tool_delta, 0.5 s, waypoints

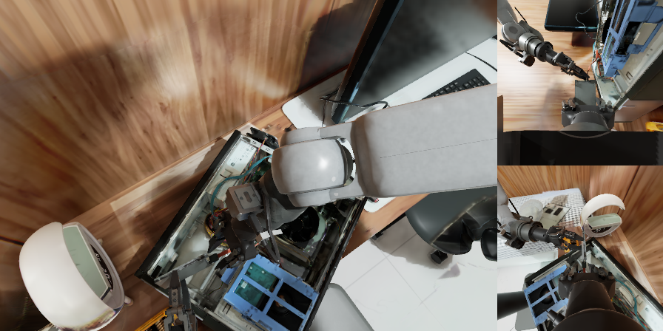R -59 627 88, -45 85 -27, -43 6 90, 34. L -123 623 51, -17 9 98, 3 100 -8, 70. Camera 809, 1 91 41, 100 -1 0

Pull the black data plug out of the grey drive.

R500503500499500500466 L500501499500500500459
